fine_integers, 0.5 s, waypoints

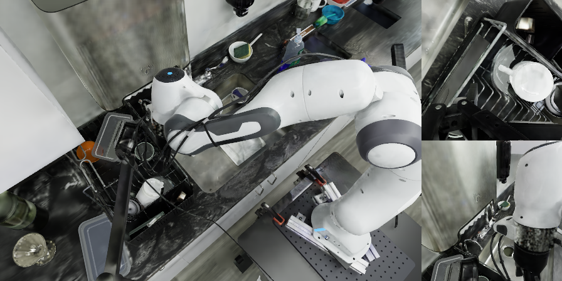R 489 368 376, -12 25 -96, -55 79 28, 84. Camera 139 476 1204, 35 -29 -89, -64 -77 0
48859,36791,37623,9054,-29378,-4355,8407

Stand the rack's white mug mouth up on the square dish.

49314,42668,36694,9341,-28979,-5525,8349
